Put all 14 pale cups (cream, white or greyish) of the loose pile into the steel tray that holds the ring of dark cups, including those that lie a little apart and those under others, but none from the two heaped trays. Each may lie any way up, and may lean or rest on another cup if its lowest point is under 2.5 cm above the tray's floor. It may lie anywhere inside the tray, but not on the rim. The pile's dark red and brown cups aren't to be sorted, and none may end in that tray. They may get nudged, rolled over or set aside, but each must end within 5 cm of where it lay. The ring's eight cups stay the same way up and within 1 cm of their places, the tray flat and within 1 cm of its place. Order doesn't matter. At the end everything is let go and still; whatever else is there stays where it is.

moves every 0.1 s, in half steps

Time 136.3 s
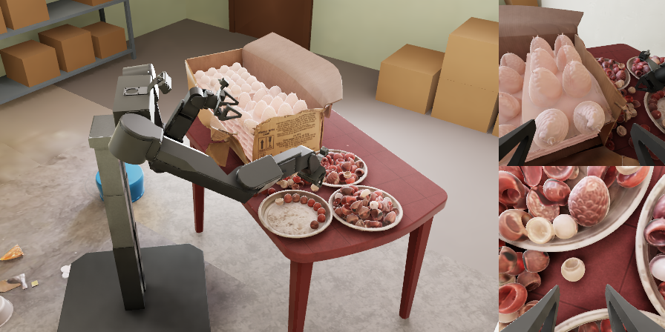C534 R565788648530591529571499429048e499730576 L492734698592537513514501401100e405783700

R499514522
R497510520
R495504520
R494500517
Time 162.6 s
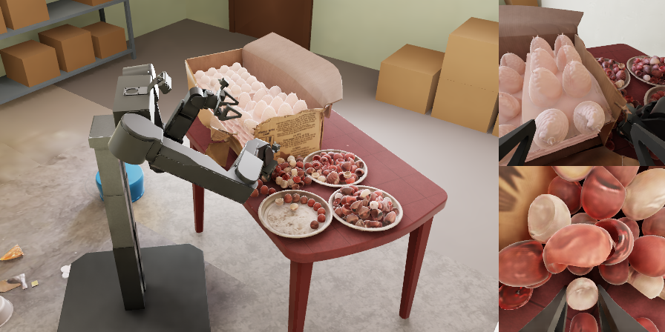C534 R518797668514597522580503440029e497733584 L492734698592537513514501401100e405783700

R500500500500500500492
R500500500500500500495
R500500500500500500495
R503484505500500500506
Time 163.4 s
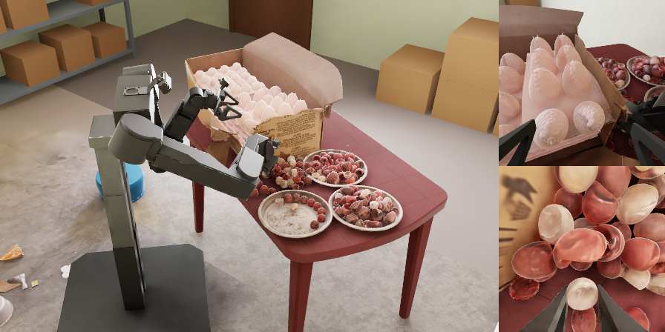C534 R518792669513597521580502440029e499730585 L492734698592537513514501401100e405783700

R505438505
R508456501
R508474501
R506488497
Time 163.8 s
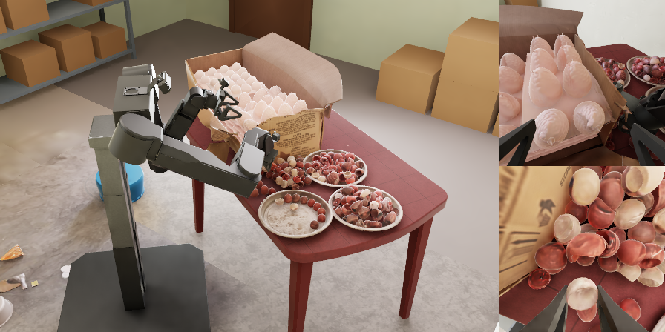C534 R518786670514597522581502441029e500727585 L492734698592537513514501401100e405783700

R506490497
R506490497
R506490497
R506492497
R506494497
R506496497
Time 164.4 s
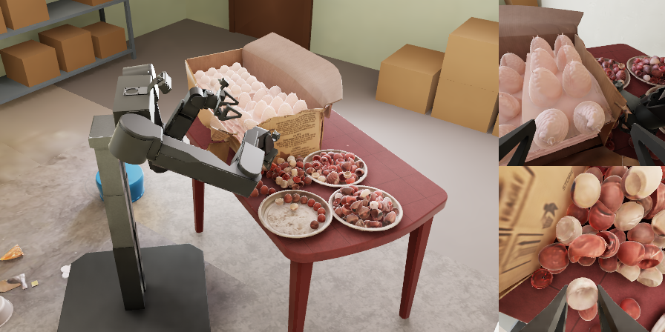C534 R518785671514596523581503441029e500727585 L492734698592537513514501401100e405783700

R505498495
R505500495
R503500496
hold
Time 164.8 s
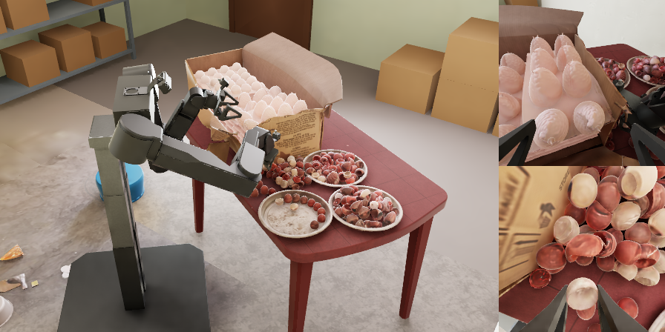C534 R518785670514596523581502441029e500727583 L492734698592537513514501401100e405783700

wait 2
R504498470
R508496441498502498500
R511496437
R511494439500502498500
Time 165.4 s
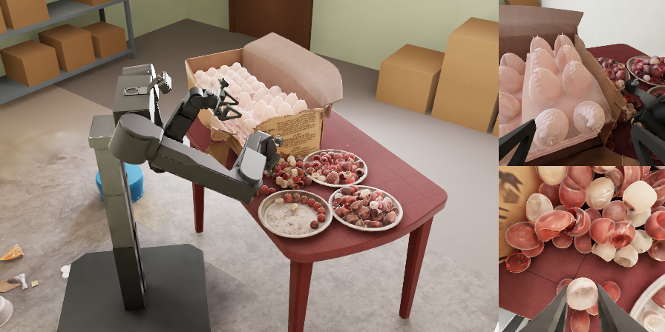C534 R520784660515597521579502439029e500726574 L492734698592537513514501401100e405783700

R504490442500500498500
R508492428500502498500
R507496449
R505494452500500498500
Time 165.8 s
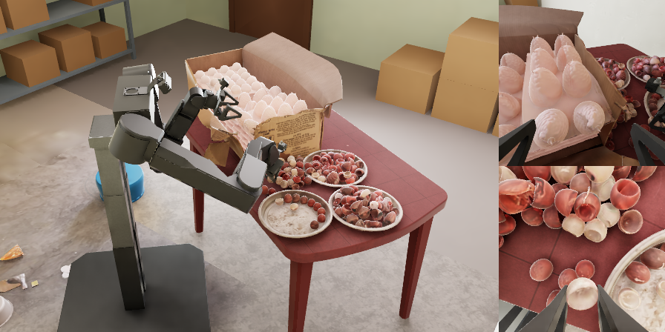C534 R522783648516597521578501437029e500725563 L492734698592537513514501401100e405783700

R501494448501500496500e495482447
R506494428e491478432
R508498441
R502506446498500500500
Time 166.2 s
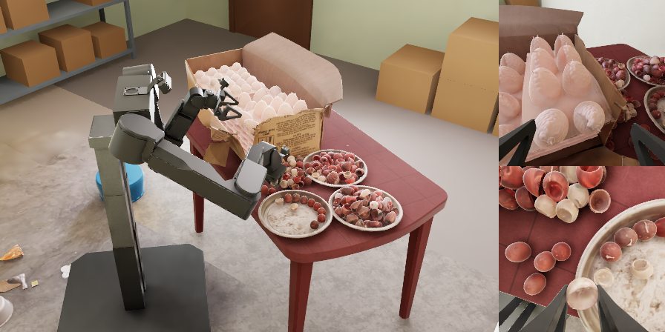C534 R525781636518596521576500436029e498722552 L492734698592537513514501401100e405783700

R498506443498498500500
R500506425498502500500
R504508442
R497528467
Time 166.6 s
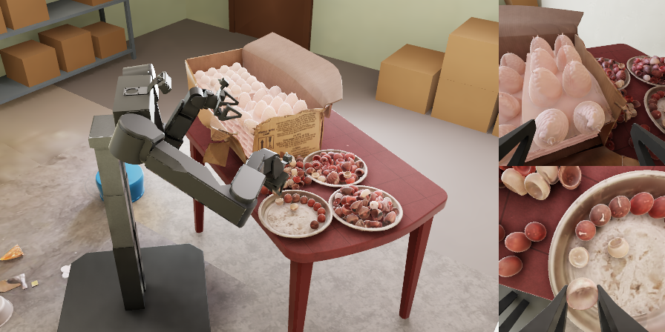C534 R527781625520596520575498434029e495720542 L492734698592537513514501401100e405783700

R492542485500498500500
R491552479
R496548473
R500540472494504501500
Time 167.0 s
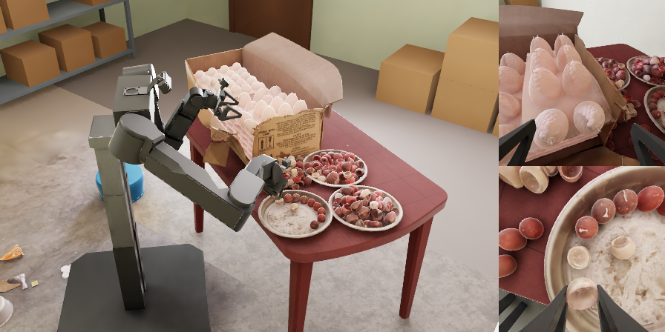C534 R526785623520595522576499435029e494722541 L492734698592537513514501401100e405783700

R496538483
R491538493
R491538495
R492536497
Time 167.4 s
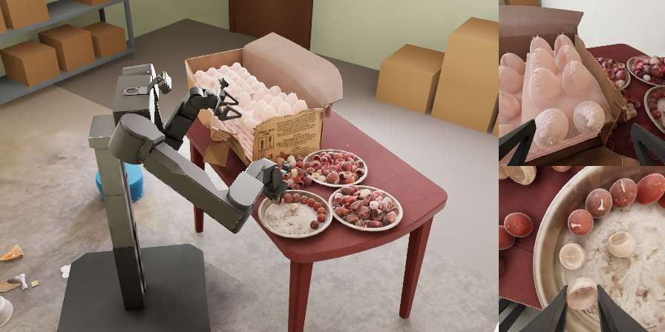C534 R527789621521596521575498434029e493724540 L492734698592537513514501401100e405783700

R492534499
R490536499
R490532499
R490526499
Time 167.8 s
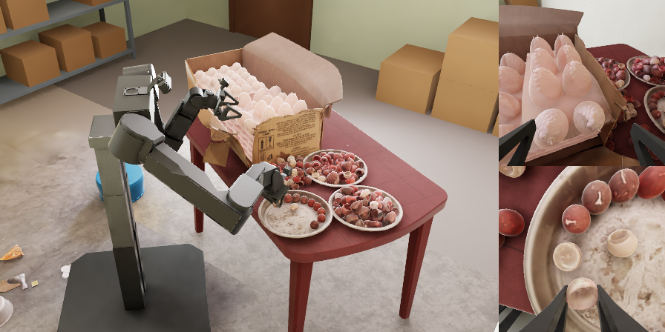C534 R527791621521596520574498433029e493725540 L492734698592537513514501401100e405783700

R492520501
R490518501498496502514
R490518503498496502511
R492514501498498502507
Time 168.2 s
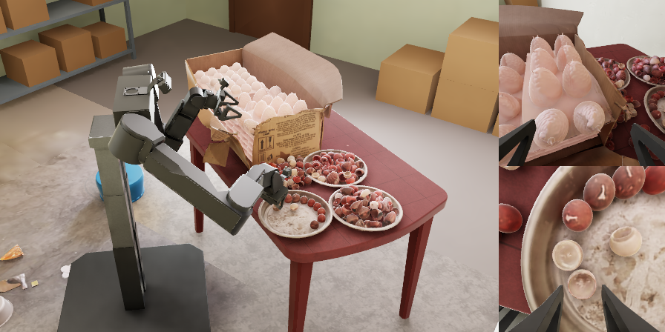C534 R526793620520596520575498434039e493725541 L492734698592537513514501401100e405783700

R495508503
R497502506
R497502508
R497502504
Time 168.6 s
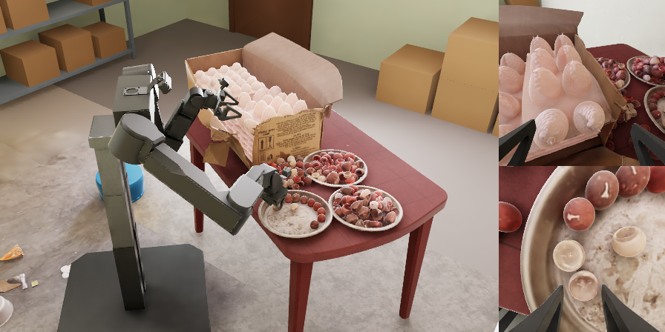C534 R526794620520596519575498434039e493725541 L492734698592537513514501401100e405783700

hold
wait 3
R507476505
R514452512
R525432538503502496500
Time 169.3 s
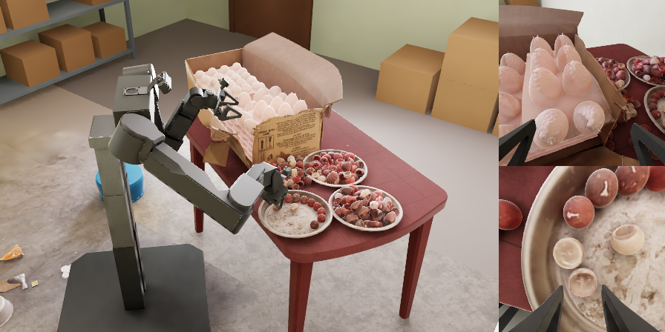C534 R527791620519597517575497434039e494724543 L492734698592537513514501401100e405783700

R532422561505502495500
R529438581505500495500
R533456579505502495500
R534470571503504496500
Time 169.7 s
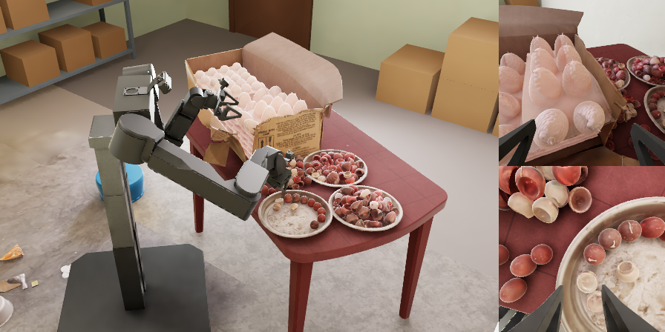C534 R530783635521596519576496435039e499721553 L492734698592537513514501401100e405783700

R535470568501506496500
R539468570503506496500
R535470570503506496500
R535470568503506496500
